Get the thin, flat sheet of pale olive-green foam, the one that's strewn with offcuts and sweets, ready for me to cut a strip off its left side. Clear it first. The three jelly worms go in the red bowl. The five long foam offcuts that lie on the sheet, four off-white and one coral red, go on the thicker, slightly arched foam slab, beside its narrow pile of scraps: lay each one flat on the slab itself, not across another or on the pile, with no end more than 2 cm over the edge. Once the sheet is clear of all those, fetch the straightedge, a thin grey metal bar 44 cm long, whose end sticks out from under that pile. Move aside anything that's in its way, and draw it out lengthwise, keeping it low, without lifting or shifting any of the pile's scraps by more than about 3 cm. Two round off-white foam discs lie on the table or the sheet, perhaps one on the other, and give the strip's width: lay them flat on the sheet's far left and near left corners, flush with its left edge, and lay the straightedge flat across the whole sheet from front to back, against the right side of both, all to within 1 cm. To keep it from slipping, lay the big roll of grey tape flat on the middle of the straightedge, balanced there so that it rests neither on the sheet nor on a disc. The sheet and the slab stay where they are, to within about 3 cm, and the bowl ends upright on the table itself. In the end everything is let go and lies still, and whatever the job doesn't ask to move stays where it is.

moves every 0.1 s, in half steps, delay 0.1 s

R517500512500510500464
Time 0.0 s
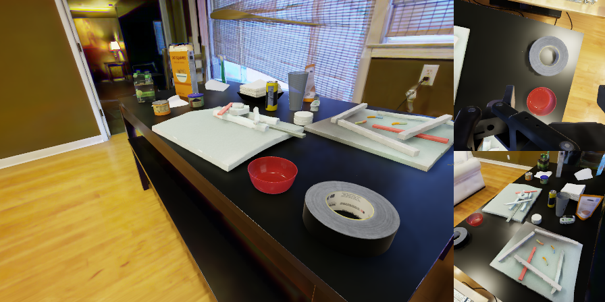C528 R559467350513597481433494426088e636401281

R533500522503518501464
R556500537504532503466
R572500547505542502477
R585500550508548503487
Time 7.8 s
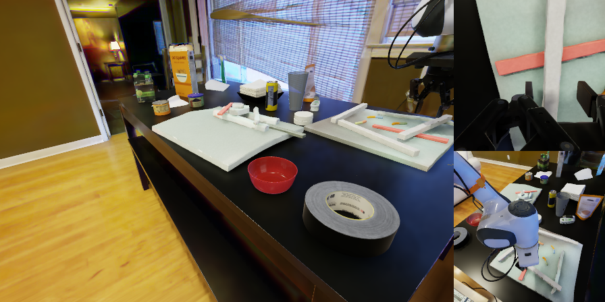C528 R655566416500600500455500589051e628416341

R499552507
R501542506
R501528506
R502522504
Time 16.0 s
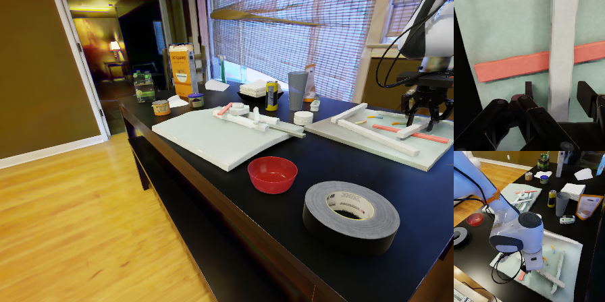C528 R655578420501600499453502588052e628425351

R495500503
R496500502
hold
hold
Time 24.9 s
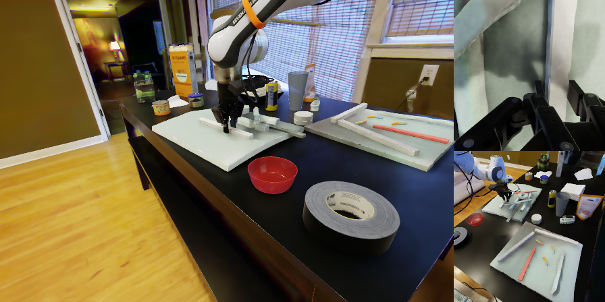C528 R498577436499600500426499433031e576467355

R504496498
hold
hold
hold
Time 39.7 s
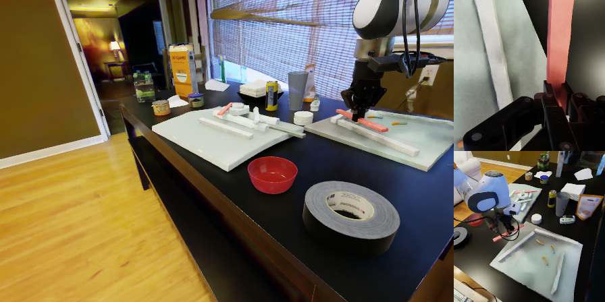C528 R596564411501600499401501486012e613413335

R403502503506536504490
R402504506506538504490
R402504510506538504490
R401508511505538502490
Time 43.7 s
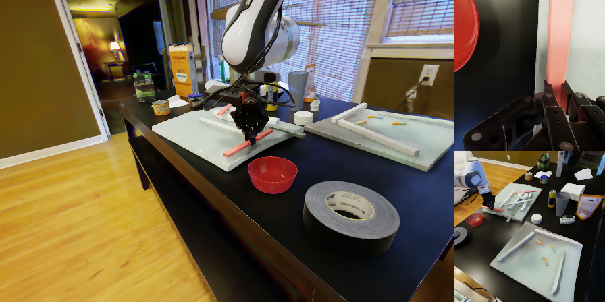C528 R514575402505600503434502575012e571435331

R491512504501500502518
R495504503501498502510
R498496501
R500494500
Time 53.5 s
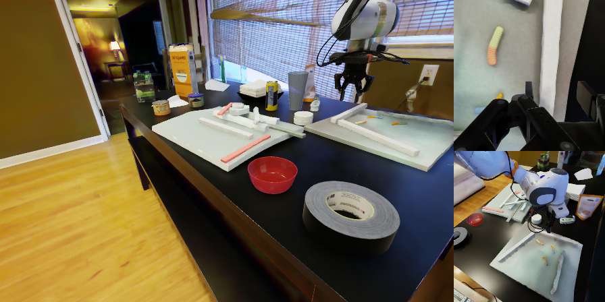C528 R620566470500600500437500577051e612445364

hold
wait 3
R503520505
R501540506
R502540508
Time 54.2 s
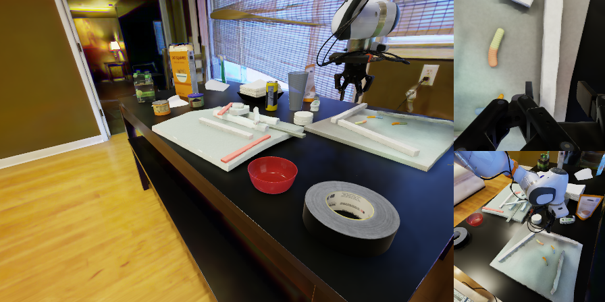C528 R620566469500600499437500577051e612444364

R501552511
R498556514
R497556517
R496552520
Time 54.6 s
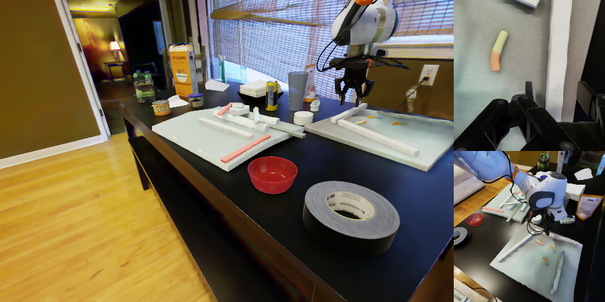C528 R620571468500600498437502578051e612446365

R495544521
R495538522
R495534522
R496534524
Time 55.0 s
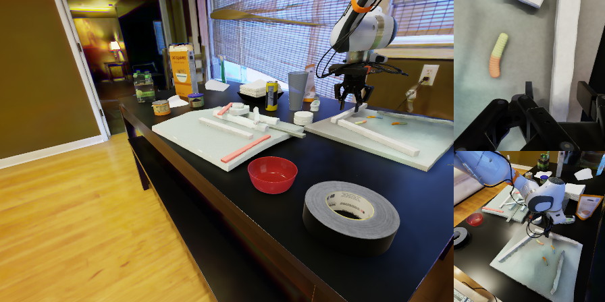C528 R620575467501600498437502578051e612448366

R495536525
R495536525
R495530525
R495524525
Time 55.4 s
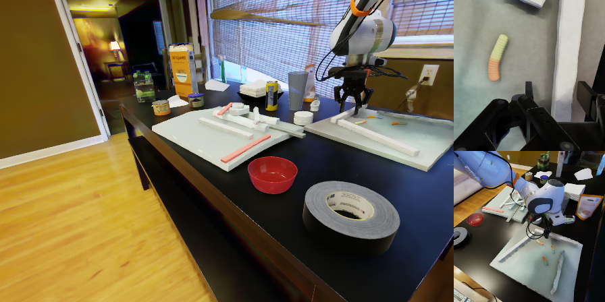C528 R620578466501600498437502577051e612450366

R495520527
R495518527
R495518527
R495518525
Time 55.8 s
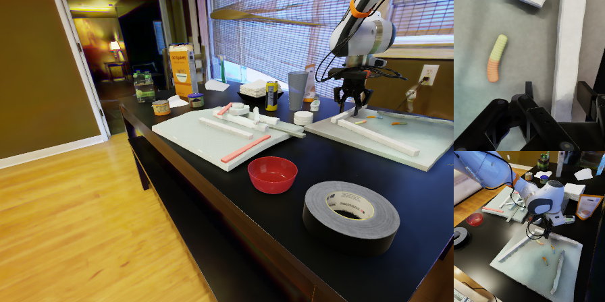C528 R620578467501600498437502577051e612450366

R497518521
R499514516
R501506511
R501500506
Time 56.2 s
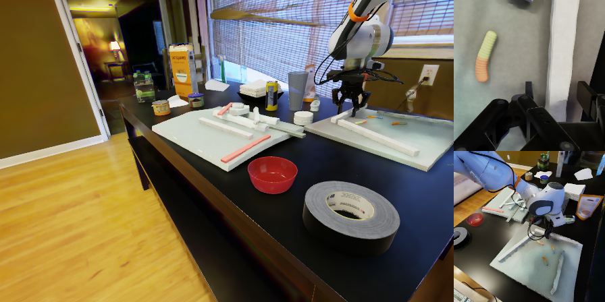C528 R620581469500600500437500577051e612453367

R499496503
R499496498
R497496495
R499498494
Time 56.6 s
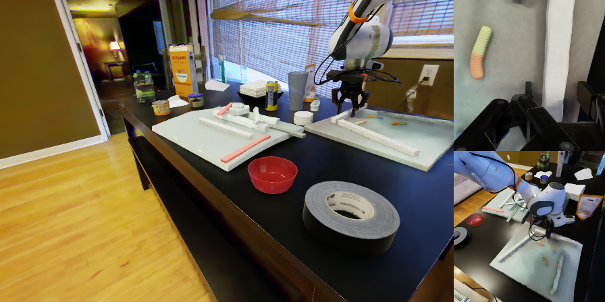C528 R620581470500600501437500577051e612454368

R499498494
R499498494
R499498494
R499498494
R499498494
R499498494
R499498494
R499498494
R499498494
R499498494
R500496496
R500496496
R501494497
R501494497500500500460
R501494497499500498460
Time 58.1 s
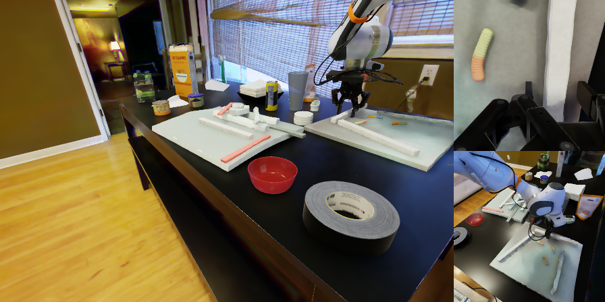C528 R620581470500600500437500577050e612454368

R501496497499500498460
R501498497499500498461
R504500498499500498472
R504500500499500498481
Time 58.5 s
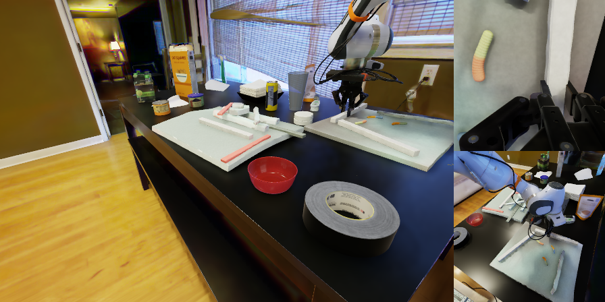C528 R619580470500600500436500577018e612453368

R504500500499500498482
R503500501499500498482
R503500501500500500482
hold
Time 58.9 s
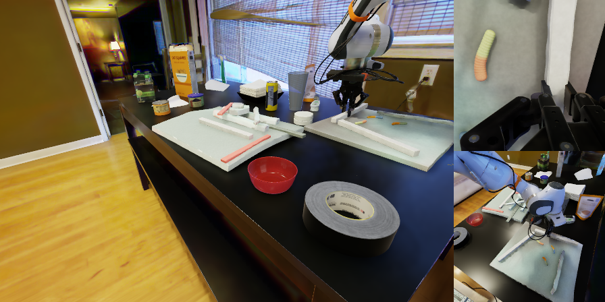C528 R620580469500600500437500577018e612453367

hold
R501480502
R501462502
R493420499500498500490
R484386495500494500490
R457372481500484500490
R433374468497476499490
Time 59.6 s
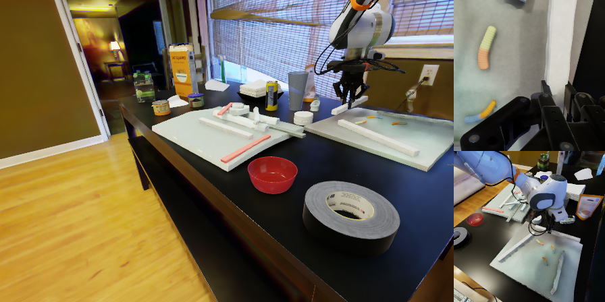C528 R618570471500600500435500576018e612448365

R417408458497470499490
R411442455499466498490
R416468457499466498490
R417488458499466498490
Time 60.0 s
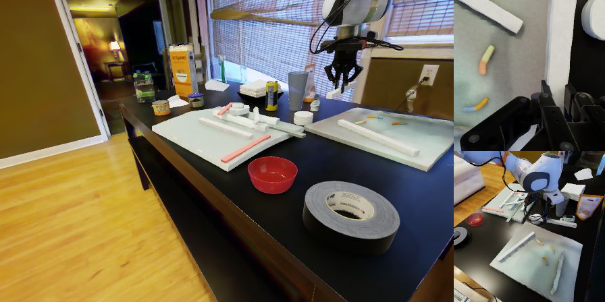C528 R606554467500600500426500567018e608437359

R417494463500464500490
R414498466503464501490
R414498471503464501490
R413496474504464500490
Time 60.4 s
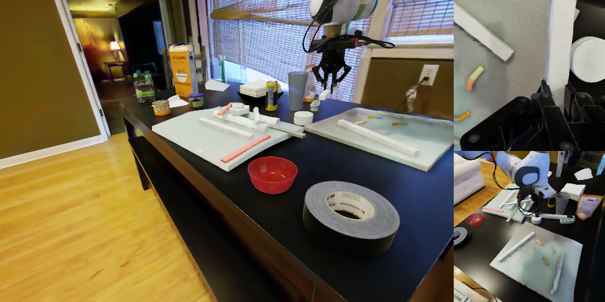C528 R592554460500600497415502553018e604434355

R412496476505464502490
R412498479507464501490
R410498480507464501490
R411500482507464501490
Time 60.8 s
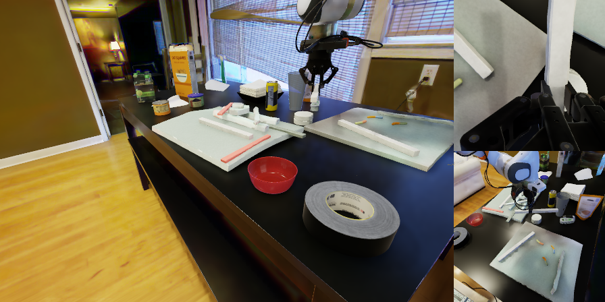C528 R578553455500600496407502537018e601433353

R411500482507464501490
R410500484508464503490
R411498486508464503490
R411498486508464503490
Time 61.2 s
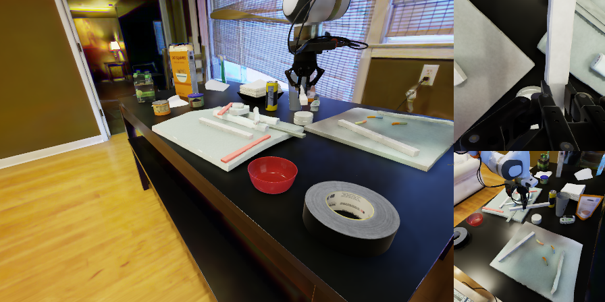C528 R564553450501600496402502521018e597432351

R411498486508464503490
R409498487508464503490
R406498491506464504490
R405498493506464504490
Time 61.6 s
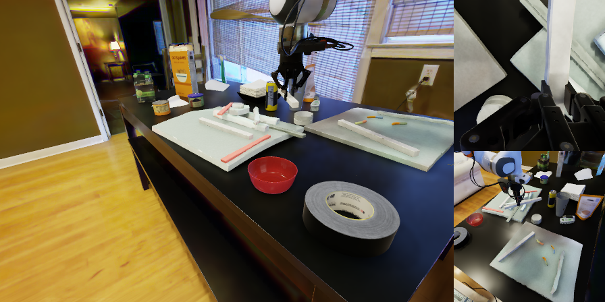C528 R551553444501600497400501503018e593432349

R404500496506466504490
R403502497505466502490
R401506498505464502490
R401510498504464500490
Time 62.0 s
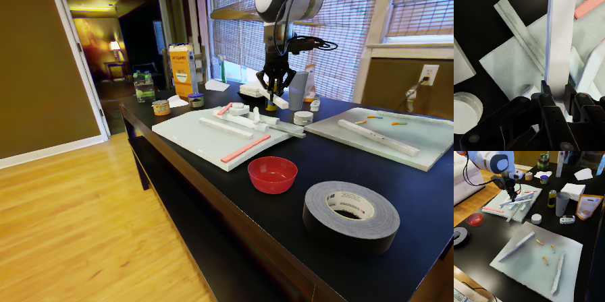C528 R537552439500600498401500486018e590433347

R401512498503464501490
R401514498503466501490
R401512498503466501490
R399514499503466501490
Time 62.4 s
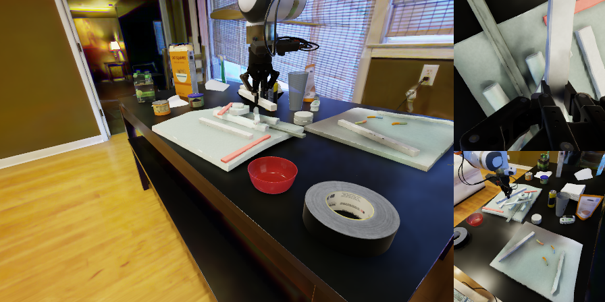C528 R523552434500600499405500469018e586435346

R396516498503464501490
R397518500503464501490
R399526499503466501490
R400534500503466501490
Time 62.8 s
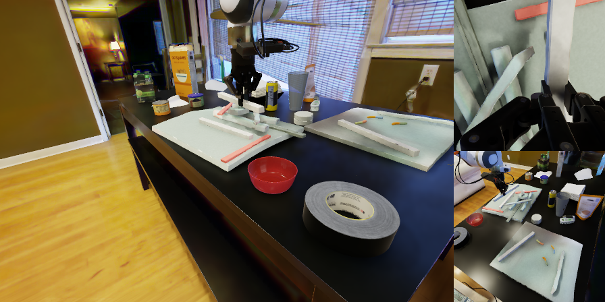C528 R510552430500600499412500452018e581440346

R413542505503472501490
R424546509503476501490
R437552513501480502490
R444556514501482502490
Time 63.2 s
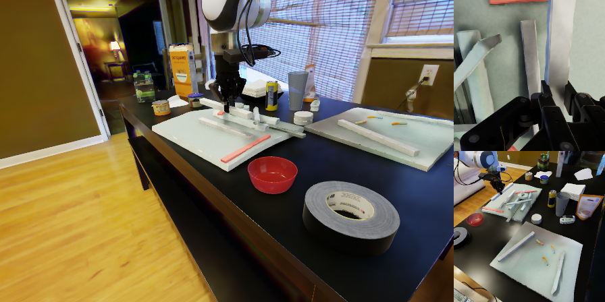C528 R498556426501600499420500440018e576446347

R455566518501488502490
R465572520503492501490
R472570520504494503490
R475562521504494503490
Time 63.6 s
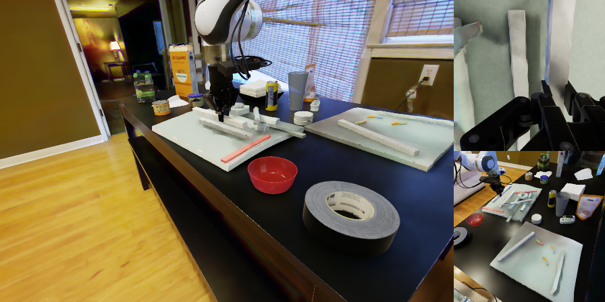C528 R494564425502600498424500436018e573454348

R476552523504496504490
R474544524504496504490
R476538523505498506490
R476530523505498506490
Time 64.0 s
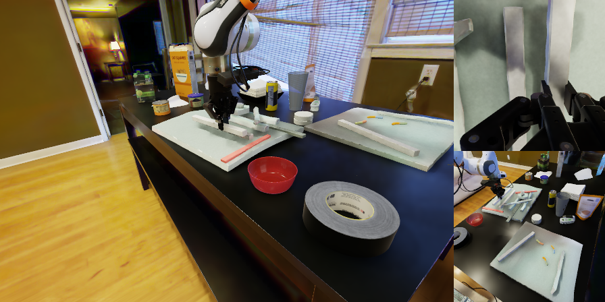C528 R493570425503600498425500434018e572459349

R478528524505498506490
R478530524505498506490
R480532523505498506490
R480534523505498506490
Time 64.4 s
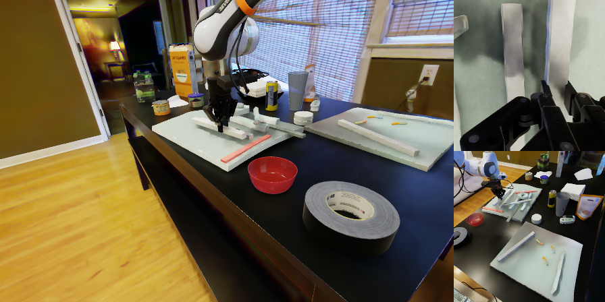C528 R493572425503600497425500434018e571461349

R480528523505500506490
R480522523505500506490
R480518523505500506490
R480516523505500506490
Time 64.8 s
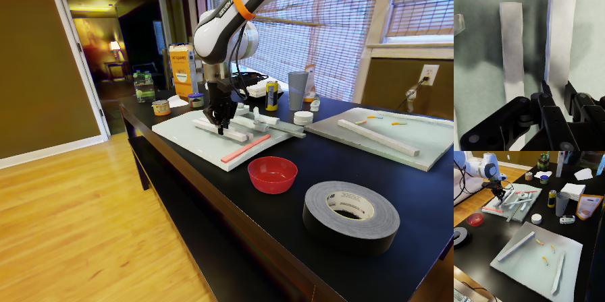C528 R493574425503600497425500434018e571462349

R482516522505500506490
R483516520505500506490
R485516519505500506514
R489512514503500505512
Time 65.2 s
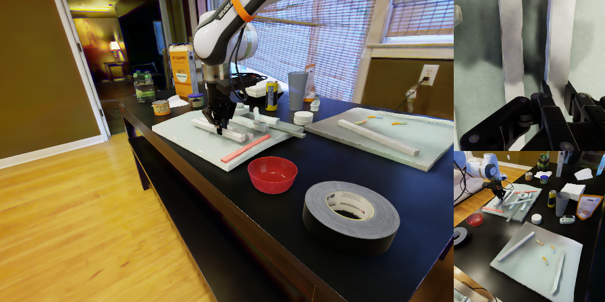C528 R492575426502600499425500434018e571464349

R495506509501500502512
R498500505501500502505
hold
R501496497
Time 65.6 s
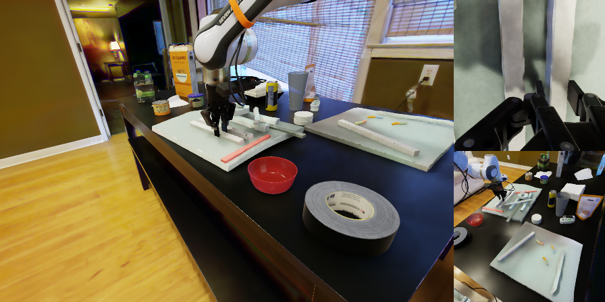C528 R490576428500600500425500434030e570466350

R503496496
R503498496
R503498496
R503498496
R503498496
R503498496
R503498496
R503498496
R503498496
R503498496
R503498496
R503498496
R503496496
R502496499
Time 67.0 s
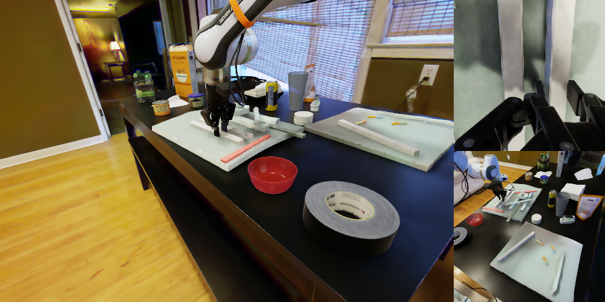C528 R490576428500600500425500434030e571466350

hold
hold
hold
hold
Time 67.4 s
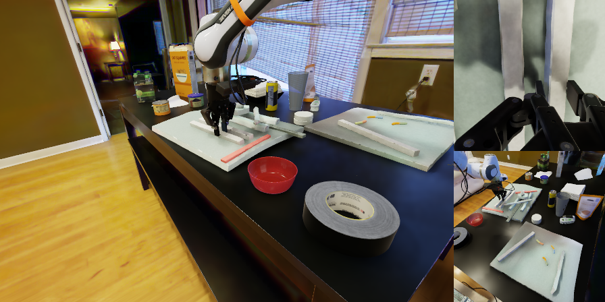C528 R490576428500600500425500434030e571465350

hold
R500482500
R500462500
R521426497500502500500
R543398492499504498500
R573408484496508497522
R597428479496510497522
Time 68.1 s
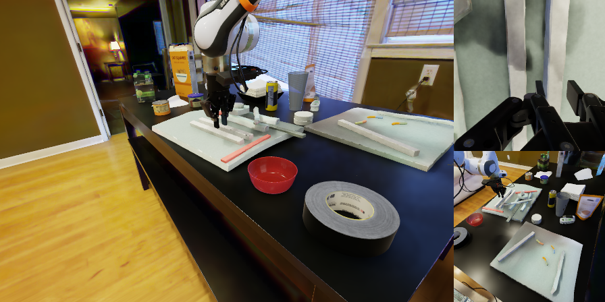C528 R492567428499600501425500434031e573458349

R607452474496510497519
R611474472497512499509
R610486470498512501500
R607490469498512501500
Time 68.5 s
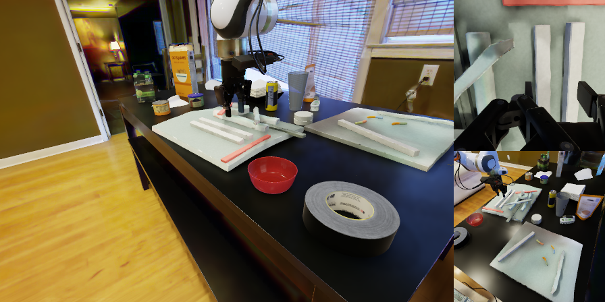C528 R506559427501600501422501437052e579443347

R605490468498512501500
R601490470499512503500
R599488474497512504500
R597488475497512504500
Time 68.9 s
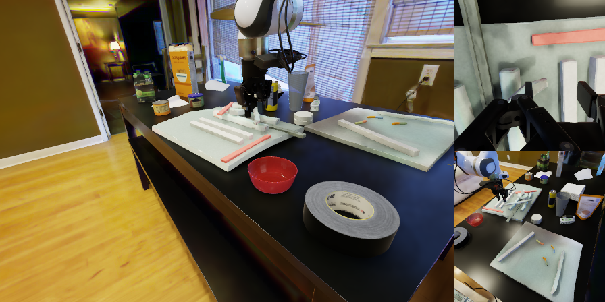C528 R521559423502600500419502441052e586433344

R596488477498512505500
R593488481500512504500
R593488481500512504500
R591486482500512504500
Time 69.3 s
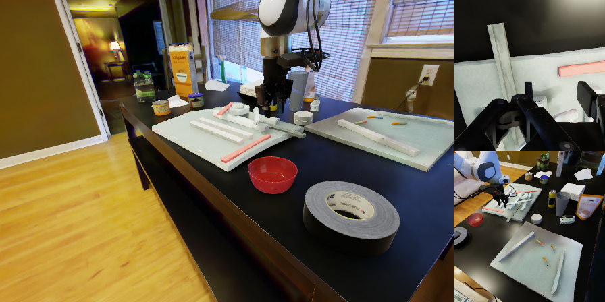C528 R535559420502600500417502444052e591426342

R588486483500512504500
R589484485500512504500
R588484488500512504500
R587484491501512506500
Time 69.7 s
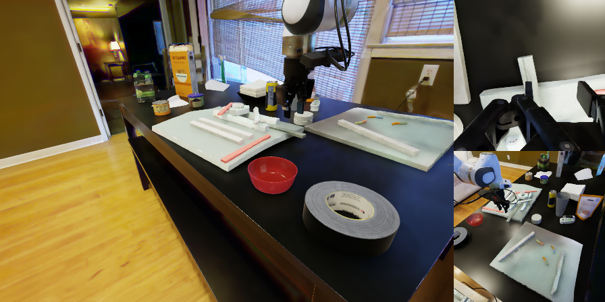C528 R552559417503600499414502449052e598420339

R587486491501512506500
R588486492503512505500
R586484493502512504500
R584484494502512504500
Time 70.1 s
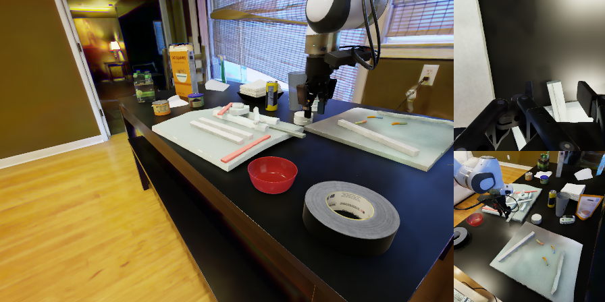C528 R567560414502600499412502453052e604416336

R584484494503514505500
R583484497503514505500
R586484498503512505500
R587482500503512505500
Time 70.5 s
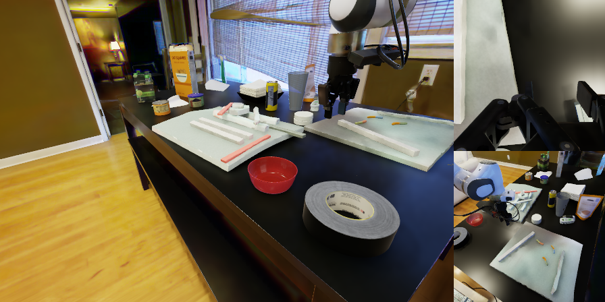C528 R581560410502600499409502458052e609413333

R586482502503512505500
R586484502503512505500
R587486504503512505500
R585486505504512504500
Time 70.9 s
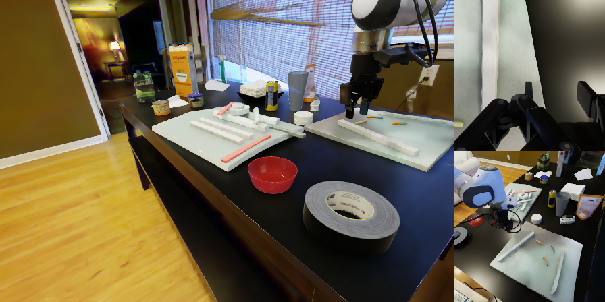C528 R596560407502600498407501463052e614410331

R580492508504512503500
R572496509504510503500
R559498511504510504500
R548498516504508504500
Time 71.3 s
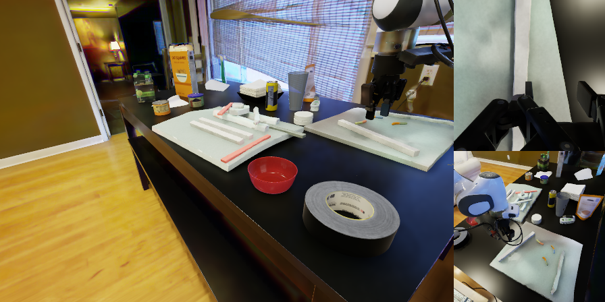C528 R609561404502600498406501467052e618409330

R538496519504508504500
R527498522504506503500
R518502527504506503500
R511504528504504503500
